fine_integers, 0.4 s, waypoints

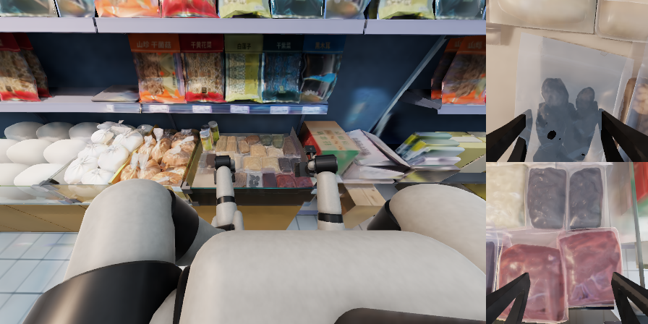R 512 -243 124, 58 -1 -81, -1 -100 0, 75. L 529 158 22, 35 4 -94, 14 -99 1, 62. Base. Camera 65 61 647, 70 0 -72, 0 -100 0
51167,-24260,12355,29888,-119,9554,7516,52925,15806,2164,-30665,-2170,-5566,6169,0,0,0

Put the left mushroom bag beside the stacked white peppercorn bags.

51172,-24250,12366,29889,-117,9557,7456,53518,16006,7372,-30353,-2097,-7217,8960,4,-5,-9
